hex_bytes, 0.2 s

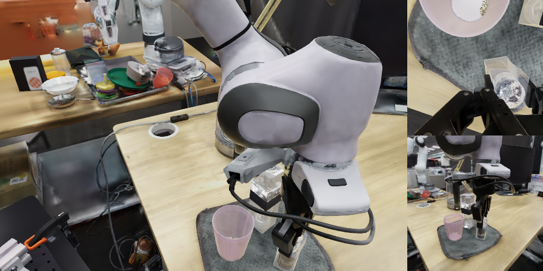R 152 442 308, 0 100 0, 65 0 76, 37. Camera 511, 0 57 82, 100 0 0

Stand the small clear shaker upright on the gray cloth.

8037FB7E27FC80A80146A
